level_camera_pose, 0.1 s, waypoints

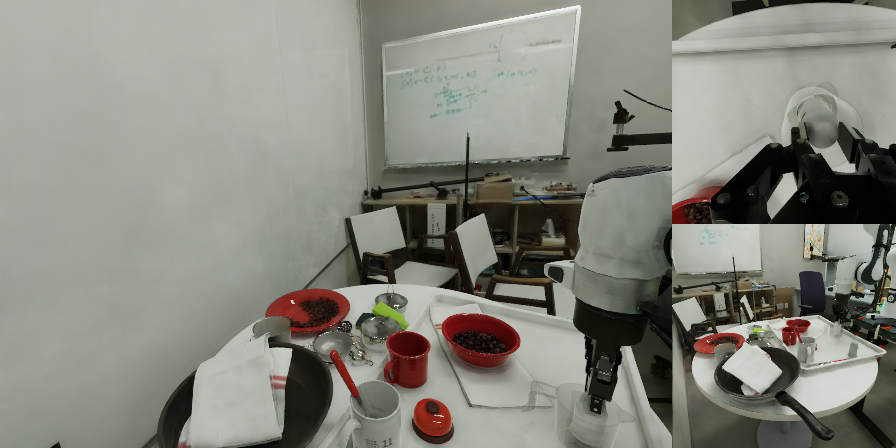R 364 395 387, 0 100 1, -61 1 -79, 31. Camera 497, -2 24 97, 100 7 0
R591599347500600501439501421031

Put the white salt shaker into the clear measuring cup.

R589604347500600500438500422000
